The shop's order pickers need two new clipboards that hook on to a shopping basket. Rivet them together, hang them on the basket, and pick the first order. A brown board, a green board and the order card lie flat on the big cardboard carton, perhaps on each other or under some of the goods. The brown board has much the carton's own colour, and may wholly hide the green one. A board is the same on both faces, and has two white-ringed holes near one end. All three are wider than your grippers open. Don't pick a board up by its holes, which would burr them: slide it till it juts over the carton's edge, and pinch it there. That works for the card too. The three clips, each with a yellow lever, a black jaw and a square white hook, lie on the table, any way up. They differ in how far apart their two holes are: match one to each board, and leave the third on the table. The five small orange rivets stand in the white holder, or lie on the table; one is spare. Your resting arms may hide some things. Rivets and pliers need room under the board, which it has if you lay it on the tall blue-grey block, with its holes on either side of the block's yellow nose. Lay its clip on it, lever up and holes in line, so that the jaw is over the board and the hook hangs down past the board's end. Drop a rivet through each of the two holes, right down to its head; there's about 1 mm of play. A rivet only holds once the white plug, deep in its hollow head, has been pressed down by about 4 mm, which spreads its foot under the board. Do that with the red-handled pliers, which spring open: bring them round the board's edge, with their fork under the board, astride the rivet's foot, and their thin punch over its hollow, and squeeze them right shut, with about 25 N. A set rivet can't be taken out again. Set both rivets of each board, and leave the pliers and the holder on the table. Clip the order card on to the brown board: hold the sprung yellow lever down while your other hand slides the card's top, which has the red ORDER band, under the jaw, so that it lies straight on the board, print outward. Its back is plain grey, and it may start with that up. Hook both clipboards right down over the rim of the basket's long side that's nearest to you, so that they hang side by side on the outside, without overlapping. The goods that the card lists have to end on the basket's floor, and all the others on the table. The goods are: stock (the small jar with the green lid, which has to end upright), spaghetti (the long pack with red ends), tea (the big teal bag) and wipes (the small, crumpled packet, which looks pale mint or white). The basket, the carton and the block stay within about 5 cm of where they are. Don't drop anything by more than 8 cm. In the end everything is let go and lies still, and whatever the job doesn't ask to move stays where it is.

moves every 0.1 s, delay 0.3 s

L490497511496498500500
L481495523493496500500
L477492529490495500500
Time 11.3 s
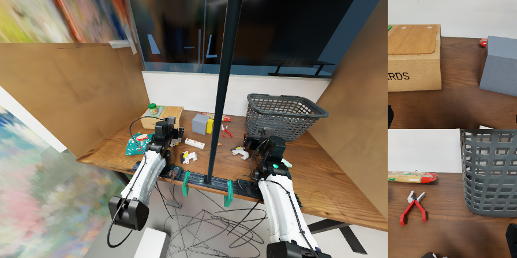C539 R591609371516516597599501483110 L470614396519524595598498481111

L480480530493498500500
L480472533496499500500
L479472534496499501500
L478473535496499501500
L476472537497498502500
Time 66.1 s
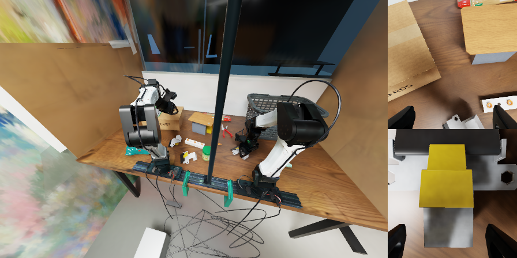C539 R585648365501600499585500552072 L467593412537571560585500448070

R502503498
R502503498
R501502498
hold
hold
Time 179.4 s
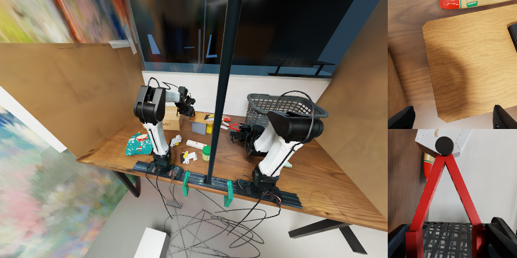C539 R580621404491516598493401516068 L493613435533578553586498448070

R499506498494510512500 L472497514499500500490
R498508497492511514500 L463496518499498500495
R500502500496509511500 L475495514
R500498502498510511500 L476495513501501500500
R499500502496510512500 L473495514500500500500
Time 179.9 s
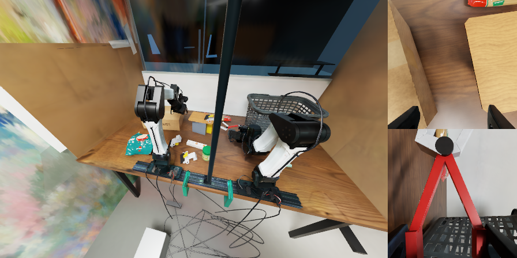C539 R579625402498526597507404526068 L479612440529579554589499454061

R497500502495511513500 L463496518500498500500
R498493506499509510500 L474496513
R498490508500510511500 L475497513500500500500
R498493506498510512500 L472496514499500500500
R496495505497511514500 L463496518500499500500
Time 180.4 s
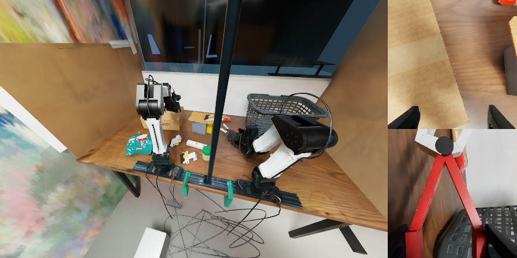C539 R579629399505537593522409535068 L465612445524581554592499460061

R497491507500509511500 L473497513
R496490508500509511500 L474497513500500500500
R496493506498510512500 L472496514499500500500
R495494506497511513500 L462496518500498500500
R496490508500509510500 L472498513
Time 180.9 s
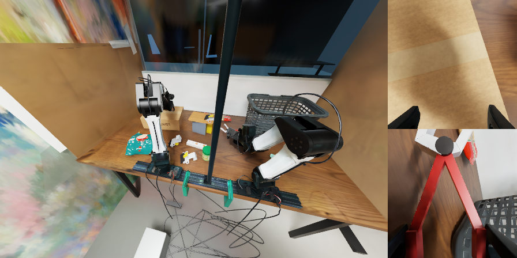C539 R579632398509545589537416539068 L453612450521583552593499465061

R496489508501509511500 L473498513500499500500
R495492507499510512500 L471497514500499500500
R494494505497511513500 L461497518500498500500
R494491508500509510500 L471499512
R495490508500509510500 L472499512500499500500
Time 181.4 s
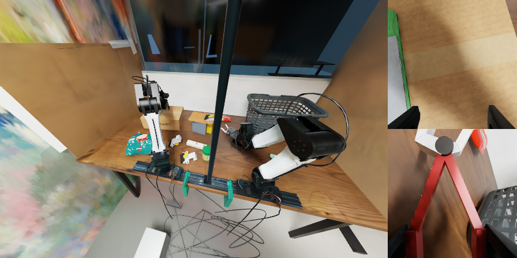C539 R578634397512554583550424541068 L441612455517584551595499469061

R495492507499510511500 L470498514500499500500
R494494506497511513500 L461497518500497500500
R494491508500508510500 L471500512
R493492508500509511500 L471502511500499500500
R493495506498509511500 L469502513499499501500
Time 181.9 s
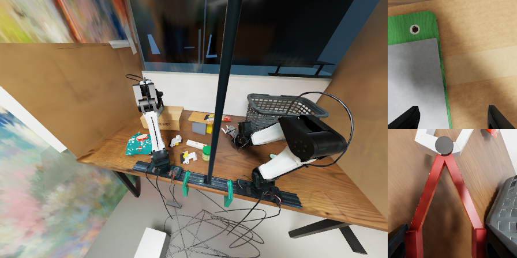C539 R578637395514563577564435542068 L427611460513585550597500475061

R492497505496510513500 L460502517500497501500
R491499505494512516500 L468515512
R489502504493514519500 L479525507
R489504504492515520500 L491520503
R489505503491516521500 L497518498497501499500
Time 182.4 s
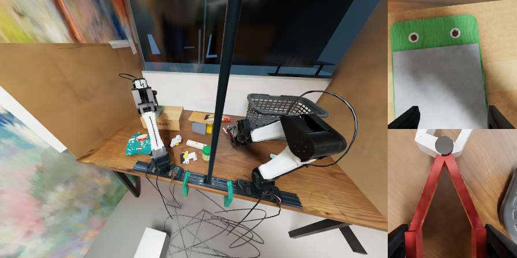C539 R577638394515570570576447537068 L414612465510586549598500480061

R488505503491516522500 L498515496497501499500
R489505504492516522500 L498513497
R491505504491517522500 L498513497
R490506503490517522500 L498513497
R491509504493514518500 L498511497
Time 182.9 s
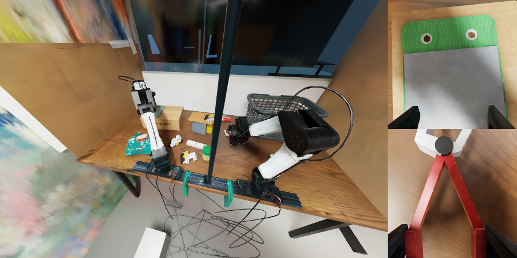C539 R575642391509582556591470529068 L411615467509586551598501481061

R491510506495510514500 L498509498
R493511505496507510500 L498504499
R495507507498505508500
R496504508500503505500
R497505507500502503500
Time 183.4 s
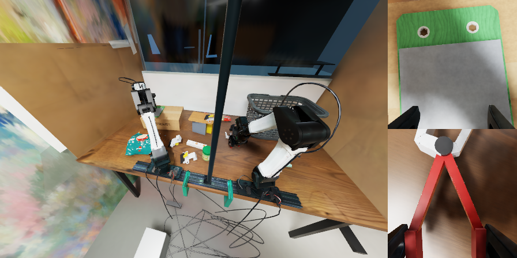C539 R573647389500590544599492515068 L410618466509587549598500480061

R497508505
R498510503
R498512501
R498511499
R499510497
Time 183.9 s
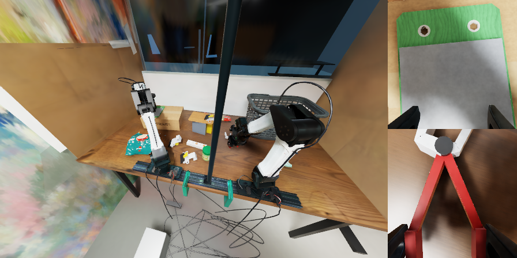C539 R572649391497589545599497512068 L410618466509587549598501480061

R499508496497501501500
R499507496
R499507496
R499507496
R499505497
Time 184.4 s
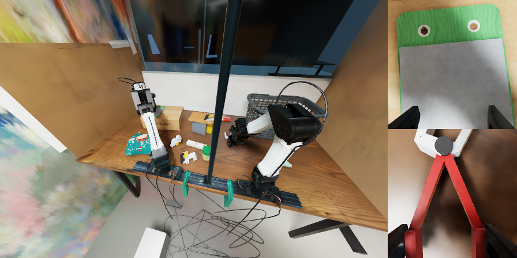C539 R572650392497589546599497512068 L410618466509587549598501480061

R499503498
hold
hold
R499501499500500500524 L501506499499500500500
R500501499500500500524 L502512497498500499500
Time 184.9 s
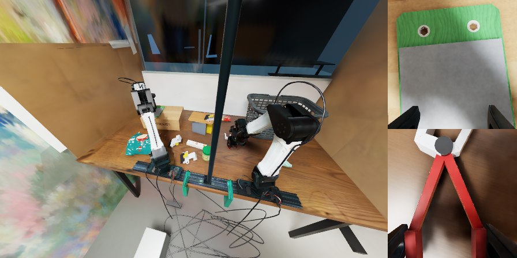C539 R572652392497590544599498511068 L410618466510587549598500480061

R500500500500500500511 L503517495
L503518494497500499500
R499485502501499500500 L502513496
R498470504502499500500 L501508498
R496454509506499500500 L501506500501500500500
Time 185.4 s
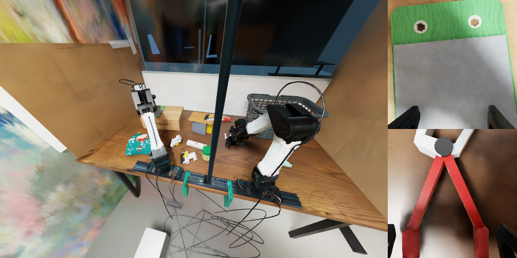C539 R572652391497590544599498510091 L410622466510587548598499480061

R493440520512499501500 L501506499
R491438519513499501500 L501505498500500500500
R489441515512499501500 L501505497
R491455513510499501500 L502505496
R491454512511499501479 L502505495
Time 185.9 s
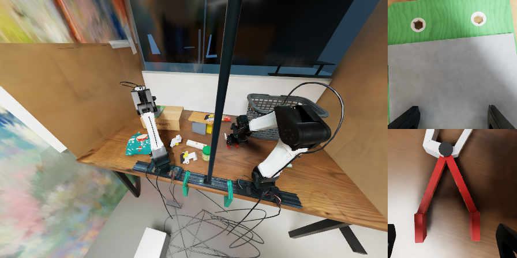C539 R572643389497590543599499510091 L410624467510586550598500480061

R490451509510499501479 L502505495
R487443510512498501489 L502505495
R490449512512499501500 L502505495
R491451510511500501500 L505506493498498500500
R491450507510500501500 L508506491497497500500
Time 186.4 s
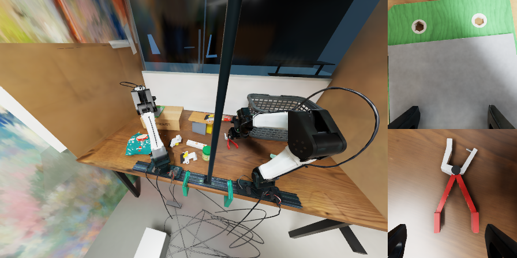C539 R568629390494587549599500512071 L410625468510586550598500480061

R490441509512500501500 L511507489496496499500
R492449509512500500500 L510507489495496499500
R493449507511501500500 L509506489495494499500
R494453503509501499500 L510507490495494499500
R494450504511501500500 L510506490494493499500
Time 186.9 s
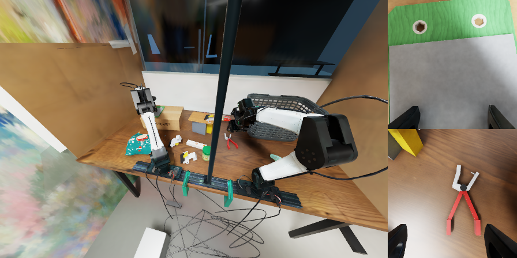C539 R564613392491582557599501514070 L410625467509585552598502480061

R496456505510501500500 L510506491494494499500
R499468503508501500500 L511507491494493499500
R500477503506501499500 L513507490495492499500
R500481502505501499500 L514506489495491499500
R500481502505501499500 L516506489495491498500
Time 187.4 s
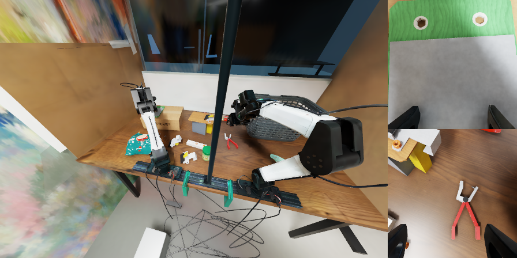C539 R562602393490578562599501514070 L410625467507585553599501485061

R500481502505501499500 L516506490495490498500
R500481502505500499500 L516507490495490498500
R500484502505500500500 L519507489494491498500
R500491501 L520507489494493498500
R500497501 L520507489495494498500
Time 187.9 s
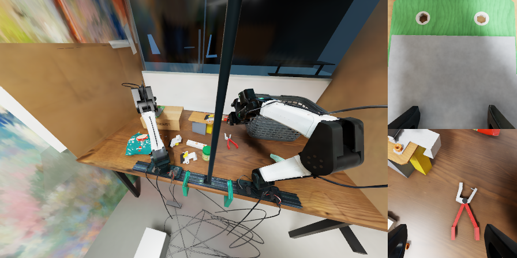C539 R562600393491577564599500514070 L412625465502584553600502493061

L520507490496492498500
L521507490496490497500
L521507490495490497500
L517506491496487497500
L512505492497485497500
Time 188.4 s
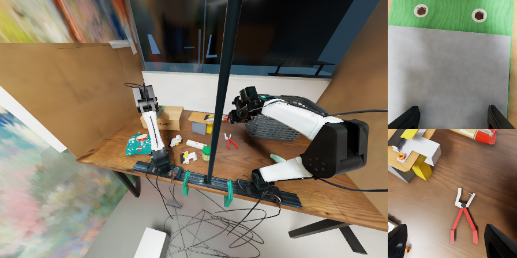C539 R562597393491575566599500513070 L415625464497585553600503502061

L511505492497488497500
L510505492497492497500
L510505492496495498500
L510505492496496498500
L510505492496497499500
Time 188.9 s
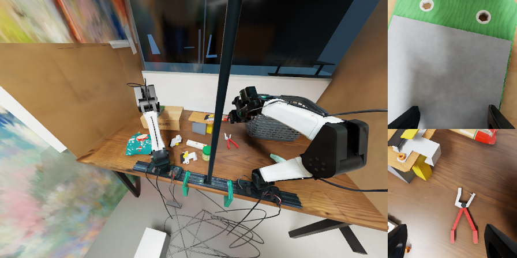C539 R562597393491575566599500513070 L417625464491585552599502515061

L510505492496498499500
L508505494497499499500
L508504494497499498500
L508505494497499498500
L507504495
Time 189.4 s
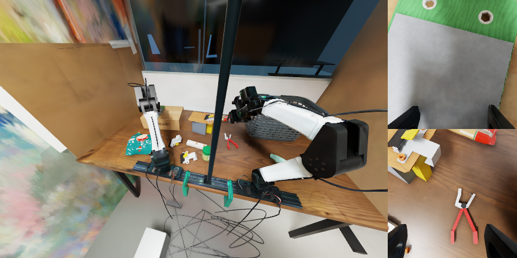C539 R562597393491574566599500513070 L417625463489585552598501518061

L506504496
L505504497
L504504498
L503504498
L503504498
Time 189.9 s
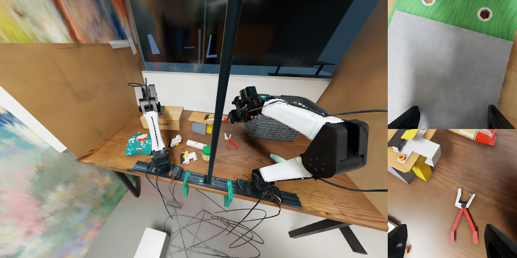C539 R562596393491574566599500514070 L418625463489585551598501519061

L509507498498502500500
L515510498498503502500
L519509498498498501500
L521509498499494500500
L521509499499490498500
L521509499499487497500
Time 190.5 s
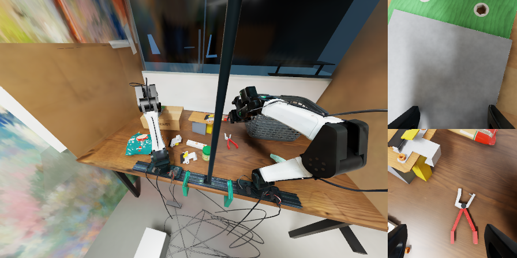C539 R562597393491574566599500514070 L419625462487586550598504519061

L520508500500486496500
L519508500500486496500
L516508500500490495500
L514507501500491495500
L514507501500492496500
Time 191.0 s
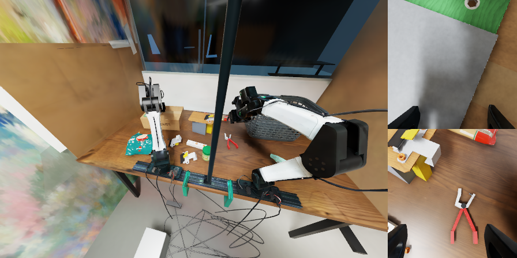C539 R562597393491574566599500514070 L426625461478585547594506533061

L516507501500492496500
L514507501500494496500
L511507498500491495500
L509508496500488495500
L508508497500490496500
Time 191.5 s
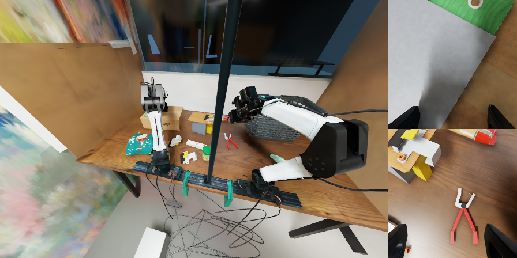C539 R562597393491574566599500514070 L429625461472585545589506545061

L506508498499494496500
L505508499499497496500
L505508499499499497500
L505508499498500497500
L505508499498501497500
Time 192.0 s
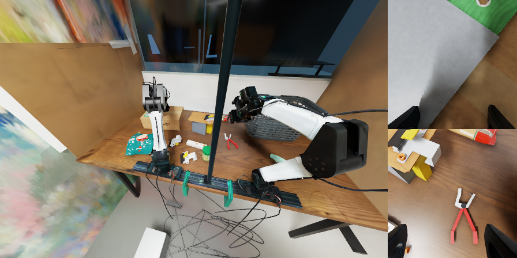C539 R562597393491574566599500514070 L430625460468584543583504555061

L505508499498501497500
L505508500498501497500
L504497502500501497500
L504486505501501498500
L501484504501501498500
L497482507502500498500
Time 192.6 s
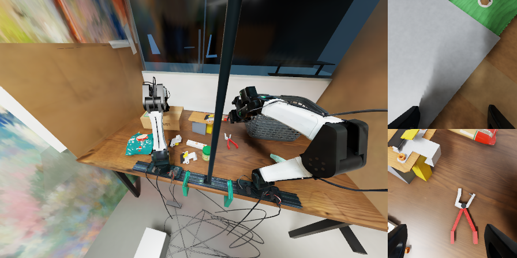C539 R562597393491574566599500514070 L430625460468585543583503556061

L493479515505503499531
L489477522507506500531
L485476528509508501515
L479477529508510502500
L476480530508511503500
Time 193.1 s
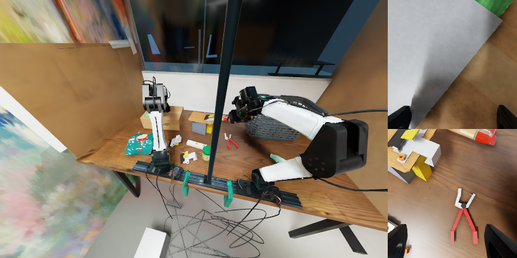C539 R562597393491574566599500514070 L433625457472589537584503554084

L476481532509513504500
L477481534510515504500
L476479536511516505500
L476478536511516505500
L477478535511516505500
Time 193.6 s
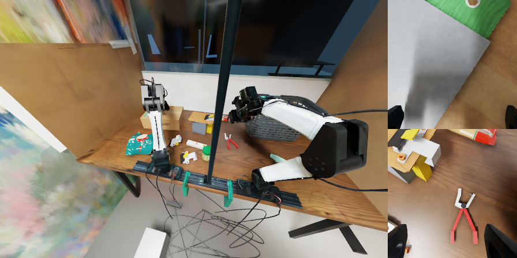C539 R562597393491574566599500514070 L430623462478588542589501545091

L478478535511516505500
L479478534511517505500
L480478532511515505500
L480478530511514505500
L480478528511512505500
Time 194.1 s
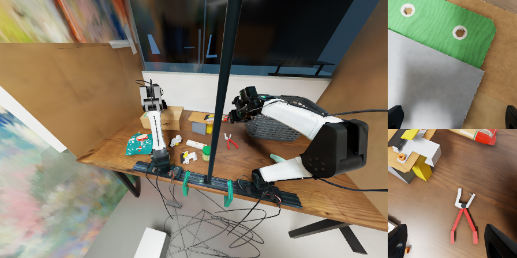C539 R562597393491574566599500514070 L425623470486586549596498529091

L479479527510512505500
L480479525510512505500
L481479524510512505500
L482480522510510505500
L482480521509509505500
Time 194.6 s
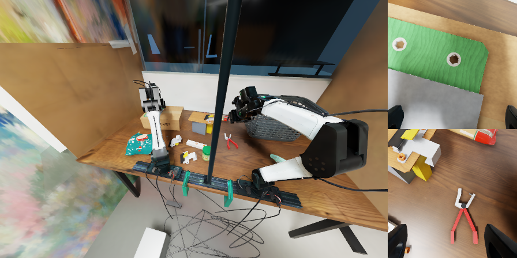C539 R562597393491574566599500514070 L423622476494583555599497515091

L481480520509508504500
L480480520509508504500
L480481519509507505500
L480481518509507505500
L481482517509507505500
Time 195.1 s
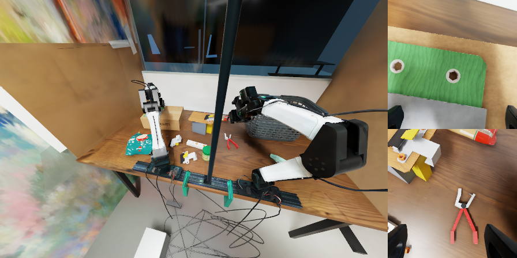C539 R562597393491574566599500514070 L421622481500582558600497505091

L481481517509507505500
L483482515508508504500
L485483513508508504500
L485483512509506504500
L485483511508504505500
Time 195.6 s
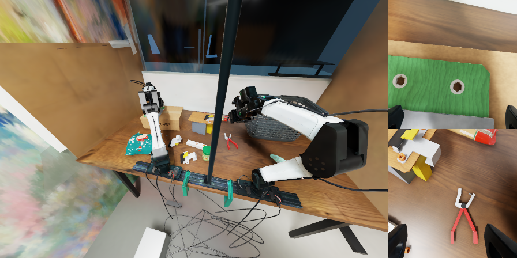C539 R562597393491574566599500514070 L419622483504581559600496498091

L484483511508503505500
L484483511508502505500
L484483511508502504500
L486485509507501504500
L491489506504501503500
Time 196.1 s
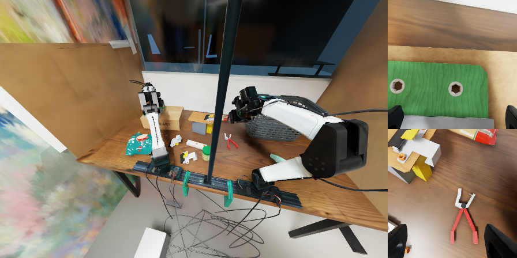C539 R562597393491574566599500514070 L419622484507580559600496493091

L497495503
L500498502
hold
L501502499
hold
